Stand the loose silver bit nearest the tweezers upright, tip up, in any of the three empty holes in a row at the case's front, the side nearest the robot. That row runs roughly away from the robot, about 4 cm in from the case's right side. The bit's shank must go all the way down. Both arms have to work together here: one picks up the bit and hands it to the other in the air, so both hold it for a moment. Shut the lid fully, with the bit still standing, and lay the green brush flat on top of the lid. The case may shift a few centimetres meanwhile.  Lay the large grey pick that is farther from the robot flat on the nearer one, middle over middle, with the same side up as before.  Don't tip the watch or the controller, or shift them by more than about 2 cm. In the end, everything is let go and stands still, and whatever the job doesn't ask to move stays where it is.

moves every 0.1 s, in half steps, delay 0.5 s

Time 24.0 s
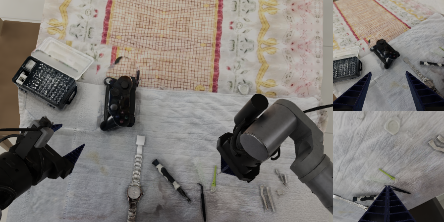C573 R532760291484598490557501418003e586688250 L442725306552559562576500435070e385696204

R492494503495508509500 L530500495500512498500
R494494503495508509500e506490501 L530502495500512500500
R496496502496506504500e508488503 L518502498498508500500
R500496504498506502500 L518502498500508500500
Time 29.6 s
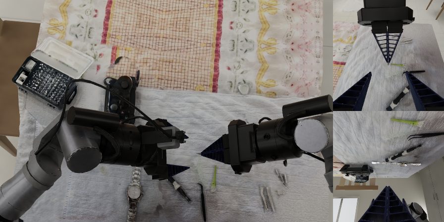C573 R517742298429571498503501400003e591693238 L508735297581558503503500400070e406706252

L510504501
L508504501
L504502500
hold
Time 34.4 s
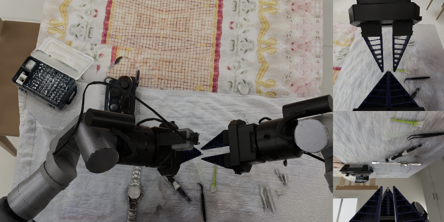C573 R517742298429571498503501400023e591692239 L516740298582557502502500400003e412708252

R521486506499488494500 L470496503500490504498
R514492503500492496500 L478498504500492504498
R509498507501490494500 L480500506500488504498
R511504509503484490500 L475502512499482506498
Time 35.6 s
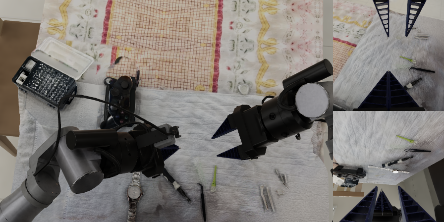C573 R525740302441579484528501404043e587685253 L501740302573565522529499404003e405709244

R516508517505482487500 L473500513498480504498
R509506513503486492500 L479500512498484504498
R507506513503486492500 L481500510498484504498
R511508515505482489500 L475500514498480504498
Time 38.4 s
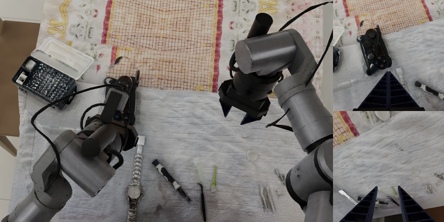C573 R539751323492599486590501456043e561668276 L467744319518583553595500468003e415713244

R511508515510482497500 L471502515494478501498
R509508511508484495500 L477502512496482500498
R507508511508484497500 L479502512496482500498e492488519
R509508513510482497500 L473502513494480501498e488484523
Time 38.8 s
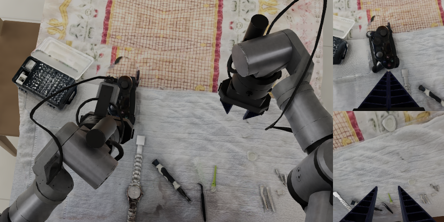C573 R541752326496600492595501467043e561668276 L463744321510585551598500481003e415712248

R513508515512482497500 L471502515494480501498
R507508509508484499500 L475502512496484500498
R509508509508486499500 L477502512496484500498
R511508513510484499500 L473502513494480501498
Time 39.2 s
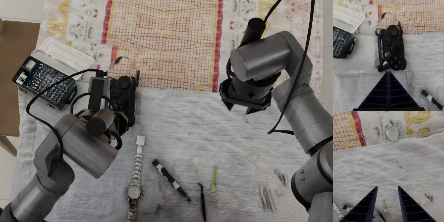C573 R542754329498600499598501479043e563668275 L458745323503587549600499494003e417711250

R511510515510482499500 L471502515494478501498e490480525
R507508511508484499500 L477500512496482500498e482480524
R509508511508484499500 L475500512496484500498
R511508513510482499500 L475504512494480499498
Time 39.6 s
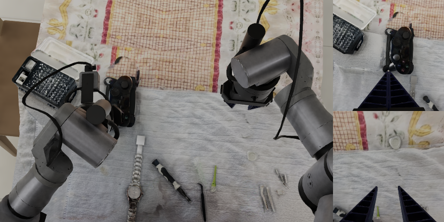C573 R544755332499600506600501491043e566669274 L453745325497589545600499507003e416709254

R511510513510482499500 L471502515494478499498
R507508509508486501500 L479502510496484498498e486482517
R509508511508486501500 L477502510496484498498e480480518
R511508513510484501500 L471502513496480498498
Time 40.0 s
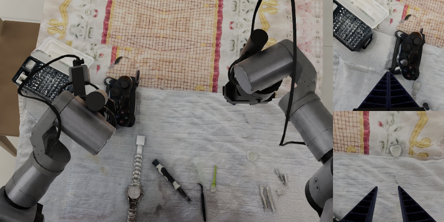C573 R546757336498599513600501503043e569669272 L448746328491591541598500521003e415706258

R509508515510482503500 L471502515496478498498
R507506511506486503500 L477502510496482498498
R507506511506488503500 L479500512496484496498e484476520
R509508515510484503500 L475502512494480497498e480472522
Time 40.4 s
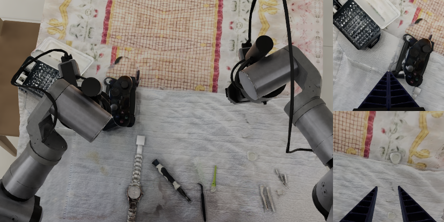C573 R548759339496598519599501515043e572670271 L443747330488593536594499534003e414704261

R513510515510482503500 L467500515494478501498
R507508511508486503500 L477502510496484498498
R509506511508488503500 L477502512498484496498
R511506513508484503500 L473502513496480496498e483474516
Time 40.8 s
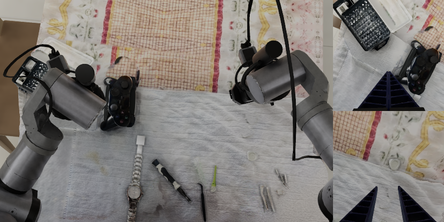C573 R549760342492596525596501527043e575671269 L439747332485594531589499546003e414701264

R513508515508484503500 L471500515496478496498e480468520
R509508513508488503500 L473500513498482498498
R505504506504496502500 L477502510496484498498
L475502512496480496498
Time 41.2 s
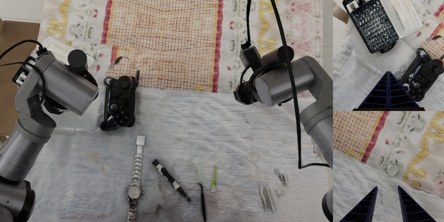C573 R551762345486594531592501539043e577673267 L434748334483595525582500558003e412697267

L473502515497478494498e485472515
L479502510498482496498e481472514
L471502513496482498498
L477504512495480494498
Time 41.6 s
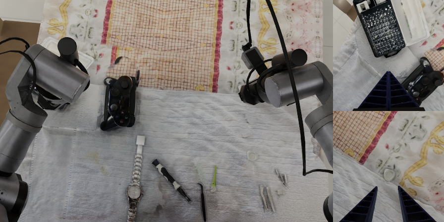C573 R553763347481592534588500548043e578674266 L429748337482596520573500568003e410693270

L475504512497478494498
L483502510498484496498
L487506507498490498498e491480509
L489508507500492498498e489478507
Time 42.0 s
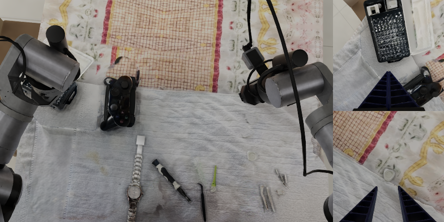C573 R553763347481592535588500548043e578675266 L424749339483597515563499578003e408689273

L478508506500494502498
L484508506498494500498
L487508507
L491508507500496498498
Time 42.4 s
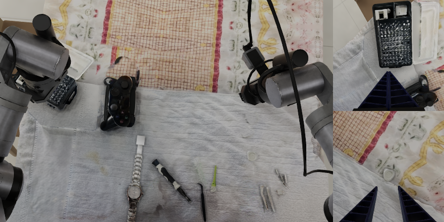C573 R553763347481592535588500548043e579675266 L421750341485598510553499585003e409686275

L492508505
L494508503e492488503
L496508502e492488503
L488506503
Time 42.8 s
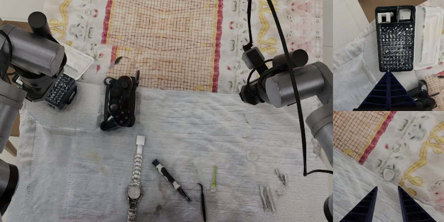C573 R553763347481592535588500548043e579674266 L418752342484598509549500587003e408684276

L492506503
L494506503
L494508503
L496508504
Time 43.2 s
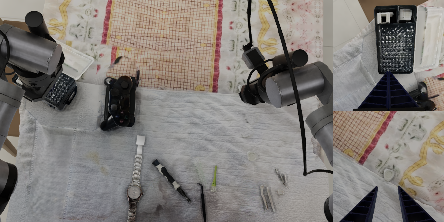C573 R553763347481592535588500548043e579674266 L417753343486599509548499588003e408683276

L496508502
L494508503
L494510503
L494510503
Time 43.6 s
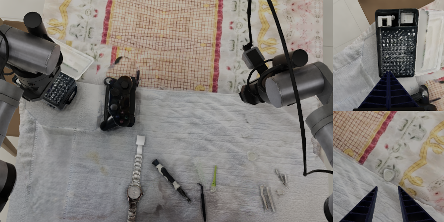C573 R553763347481592535588500548043e579674266 L415755343485599509548500588003e407682277

L496504502
Le494492503
hold
L494498501
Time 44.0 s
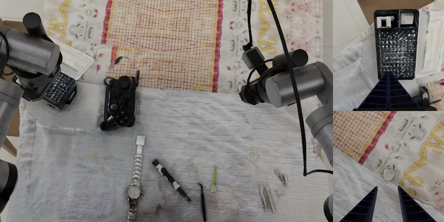C573 R553763347481592535588500548043e579674266 L415757344485599509548499588003e408682277

hold
hold
L496502500
L494506501
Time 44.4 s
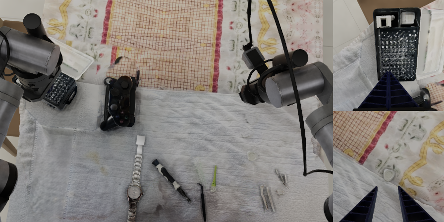C573 R553763347481592535588500548043e579674266 L415758344485599508548500588003e408682277

L494508501
L494508499
L498508500
L500510500
L502512500
L502510500
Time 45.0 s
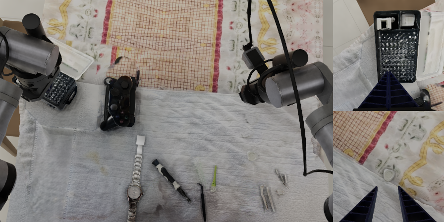C573 R553763347481592535588500548043e579674266 L414758344485599509548499588003e408682277

L500510500
L500508498
L500506498
hold
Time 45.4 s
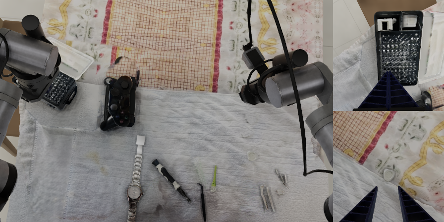C573 R553763347481592535588500548043e579674266 L413760344485598509548500588003e408682277

hold
hold
L504504500
L504504500
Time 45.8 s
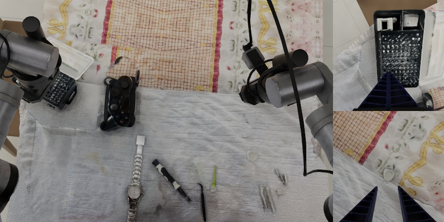C573 R553763347481592535588500548043e579674266 L413761344485598509548500588003e409682277

L502504500
hold
hold
hold
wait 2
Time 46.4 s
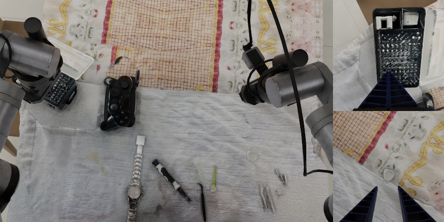C573 R553763347481592535588500548043e579674266 L414762344485598509548500588003e409683277

L500502500
L500506500
L500508500
L500506500
L500502500
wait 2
L500502500
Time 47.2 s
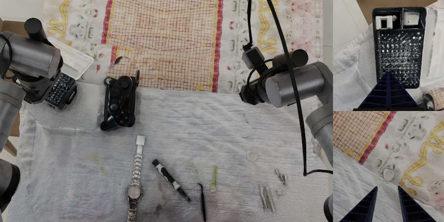C573 R553763347481592535588500548043e579674266 L414763344485598509548500588003e409683277

L502504500
L500504500
hold
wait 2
L502500500500500500514
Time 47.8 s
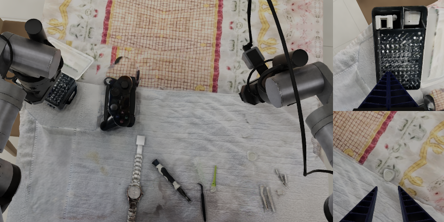C573 R553763347481592535588500548043e579674266 L414763344485598509548500588003e409683277

L502500500500500500509
L500500500500500500505
hold
hold
hold
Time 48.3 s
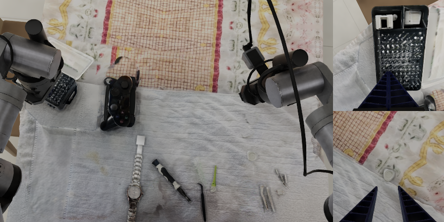C573 R553763347481592535588500548043e579674266 L414764344485598509548500588004e410683277

L500488500
L500476500
L500474502
L502474502
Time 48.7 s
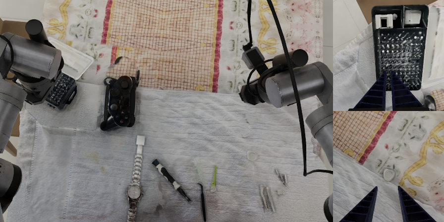C573 R553763347481592535588500548043e579674266 L414764344485599509548500588011e410683277

L502472500
L500474502
L500486502
L500496502
hold
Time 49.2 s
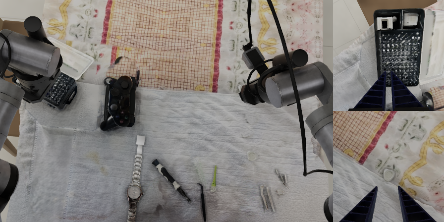C573 R553763347481592535588500548043e579674266 L414760344485598508548500588011e408682277

hold
L509498505502514504511
L515498513505530506510
L518498516505536508506
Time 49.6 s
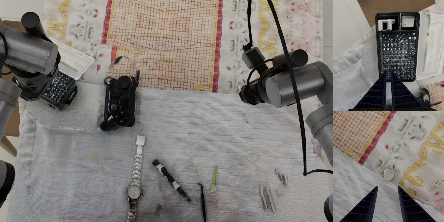C573 R553763347481592535588500548043e579674266 L414756344485598509548500588011e407681277

L516498517505534508500
L518496518507536505500
L518496518507536505500
L515500515507534507500
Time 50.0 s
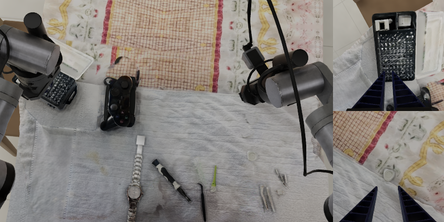C573 R553763347481592535588500548043e579674266 L415756345484598511554500584018e407681277

L518500516507534507500
L518500516507536505500
L516500517508536503500
L515504515508534503500
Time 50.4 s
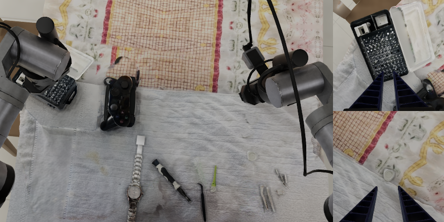C573 R553763347481592535588500548043e579674266 L419755349484597519575499567021e407681277

L517506514508534503500
L517506514508536503500
L517506514508534501500
L517508514506534501500
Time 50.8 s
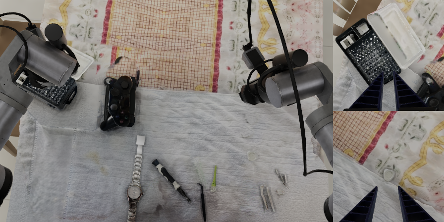C573 R553763347481592535588500548043e579674266 L422755353486595528589500545021e406682276

L515508515506534501500
L507506507504518502500
L505506506504516500500
L511506509506524499500
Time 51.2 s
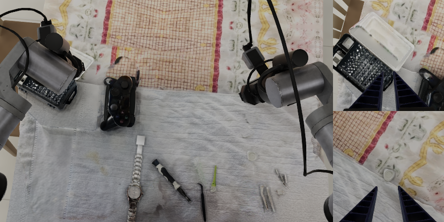C573 R553763347481592535588500548043e579674266 L426756356493592537598500520021e404683274

L509508507506520499500
L507508505504518500500
L507508507504520500500
L505508508504516500500
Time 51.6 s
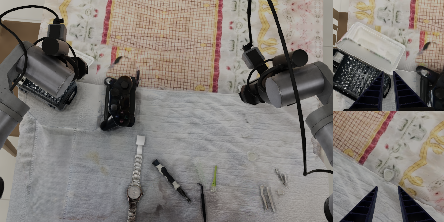C573 R553763347481592535588500548043e579674266 L429757359500591542600500500021e403683273

L502508504502514500500
L504506504502514500500
L503506506502512500500
L505506506502510500500
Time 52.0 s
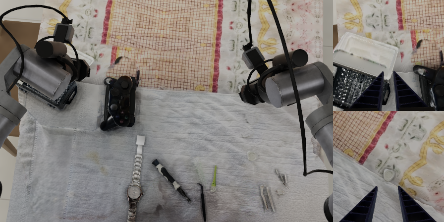C573 R553763347481592535588500548043e579674266 L432758361508589545599500484021e402683273

L507506505502510498500
L509504505504512498500
L502504504502510498500
L504506504502510498500
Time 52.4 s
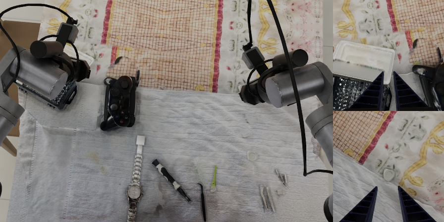C573 R553763347481592535588500548043e579674266 L434759363513588546596500472021e402684272

L505504506502510500500
L507504505502510500500
L507504507504510498500
L507504505504512498500
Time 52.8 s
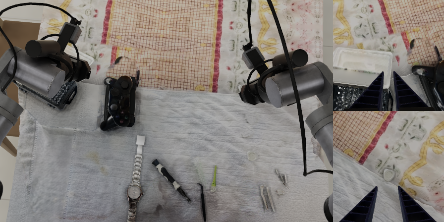C573 R553763347481592535588500548043e579674266 L435759364518586547593500464021e402684272

L504504504502510498500
L502504502
hold
hold
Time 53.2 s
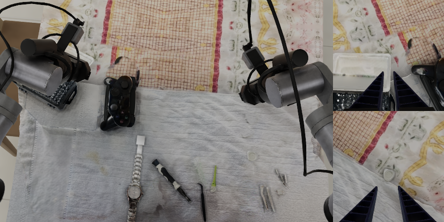C573 R553763347481592535588500548043e579674266 L436760365522586547590500457021e403684273

hold
L502508504500500500493
L505514508500500500493
L505516506500500500495
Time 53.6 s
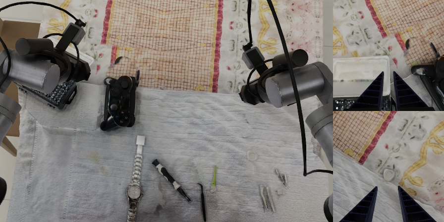C573 R553763347481592535588500548043e579674266 L437761365526585547588500452021e404684273

L505514506
L504514504
L504512504
L500512504
L502512504
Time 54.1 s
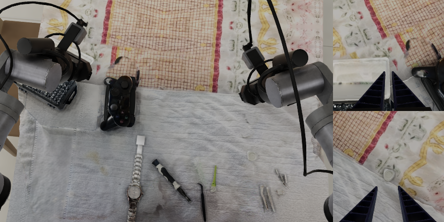C573 R553763347481592535588500548043e579674266 L438763366526585547587500452015e405685274

L502510504
L502510504
L500508504
L500506502
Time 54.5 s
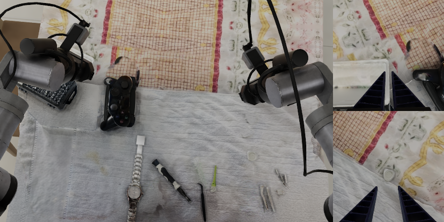C573 R553763347481592535588500548043e579674266 L438765367526585547587500451014e408686275

L502506502
L502508502
L502510502
L500510502
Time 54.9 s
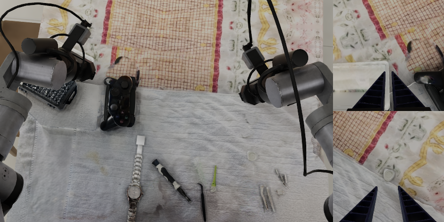C573 R553763347481592535588500548043e579674266 L439767368526585547587500451014e411686276

L502508504
L500508504
L500506502
hold
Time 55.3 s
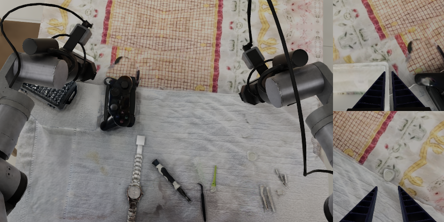C573 R553763347481592535588500548043e579674266 L439769369526585547587500451014e412686276

hold
hold
hold
L502502500
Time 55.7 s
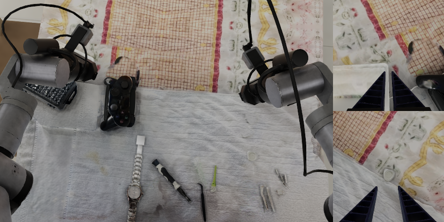C573 R553763347481592535588500548043e579674266 L440770369526585547587500451014e415686277

L500506500
L500504500
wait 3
L500502498498500500495
L500500498498500500495
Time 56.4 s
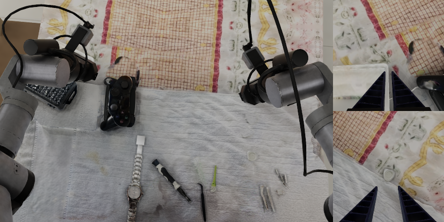C573 R553763347481592535588500548043e579674266 L440771370526584547587500451014e415686277

L500500498500500500495
L500500500500500500495
L496500500500500502495
hold
hold
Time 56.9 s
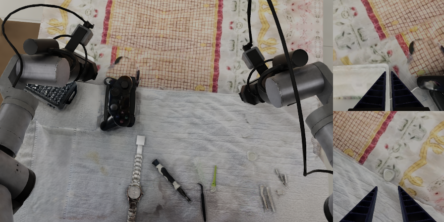C573 R553763347481592535588500548043e579674266 L440771370526585547587500452011e416686278

hold
hold
L502494502502500498508
L504488504506500497500
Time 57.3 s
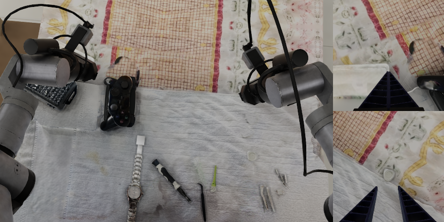C573 R553763347481592535588500548043e579674266 L440771370525585547588500452002e416686278

L505478508510500495500
L505470510513500493500
L503466510513500493500
L503468506513502493500
L503474506512500495500
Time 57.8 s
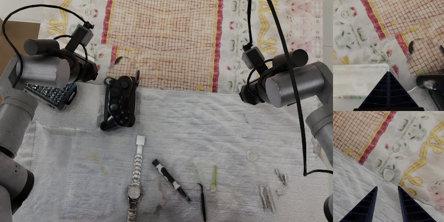C573 R553763347481592535588500548043e579674266 L440770369526584547588500452002e414687277

L500474502511500493500
L500470500513500493500
L500472500512500495500
L502484500506500497500
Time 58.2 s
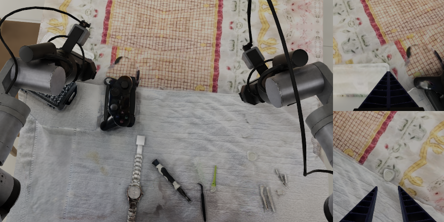C573 R553763347481592535588500548043e579674266 L440765370530579554587500452002e408688273

L500492504
L500494504
L500494504
L500496504
